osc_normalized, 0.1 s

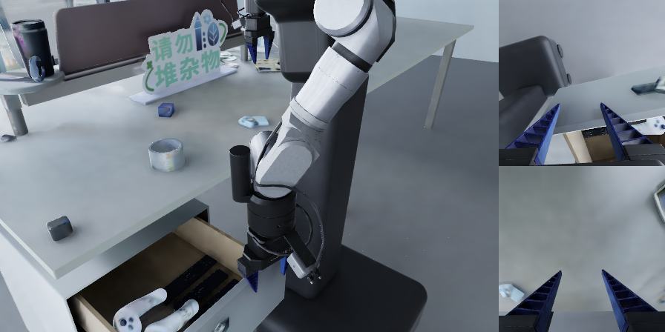R 366 -270 371, 0 -1 -100, 5 -100 1, 71. L -176 368 145, -5 -1 -100, 23 97 -2, 73. Camera -506 823 754, 55 -66 -51, -76 -65 0

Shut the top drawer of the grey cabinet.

[0.000, 0.000, 0.000, 0.000, 0.000, 0.000, -0.38, 0.088, 0.003, 0.000, 0.006, -0.024, 0.097, -0.43]
